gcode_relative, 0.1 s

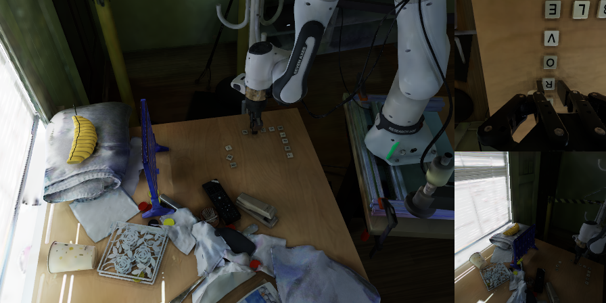R 440 -88 18, 1 0 -100, -22 98 0, 28. Camera 483 876 1020, 4 -65 -76, -100 -6 0

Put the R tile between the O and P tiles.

G91 G1 X0.9 Y0.4 Z12.1 A0.0 B0.0 C0.0 S28.1
